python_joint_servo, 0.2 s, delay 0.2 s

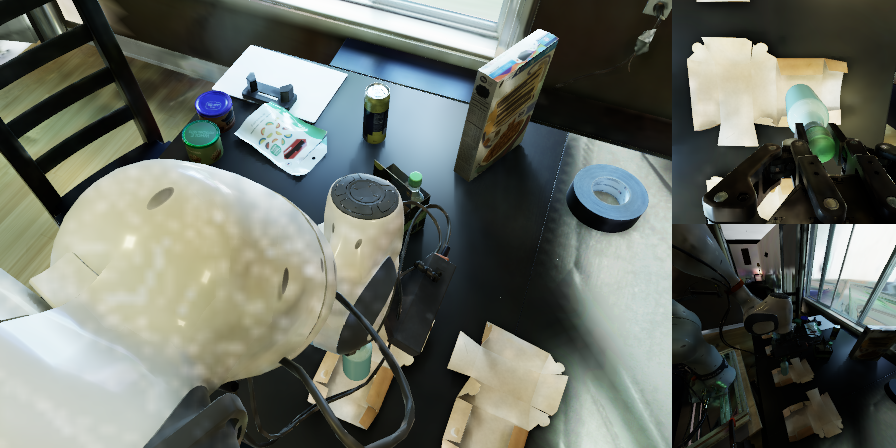R joints 4 -11 -27 -163 -13 153 -89, 339 -126 189, 1 -1 -100, -98 19 -1, 26. Camera 0 -175 955, 56 14 -81, 24 -97 0
arm.servo_j([0.067, -0.200, -0.469, -2.853, -0.220, 2.679, -1.552])
arm.gripper.move(0.026)

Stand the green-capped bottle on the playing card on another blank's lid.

arm.servo_j([0.113, -0.069, -0.501, -2.858, -0.096, 2.805, -1.655])
arm.gripper.move(0.000)
